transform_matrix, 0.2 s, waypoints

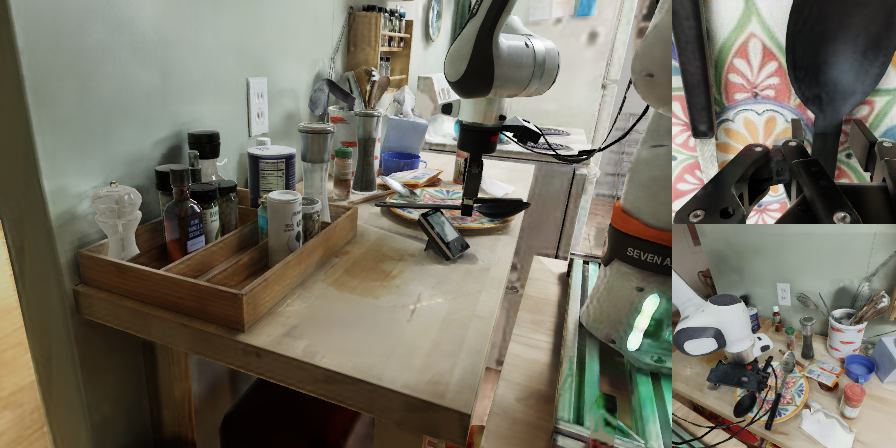R 283 -240 32, 2 0 -100, -24 97 0, 40. Camera 109 654 312, 43 -83 -35, -88 -47 3
matrix: -0.971 -0.239 0.015 0.283 -0.239 0.971 0.004 -0.240 -0.016 0.000 -1.000 0.032; gripper: 0.040

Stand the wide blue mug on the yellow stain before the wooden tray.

matrix: -0.971 -0.238 0.019 0.294 -0.238 0.971 0.004 -0.256 -0.019 0.000 -1.000 0.066; gripper: 0.039
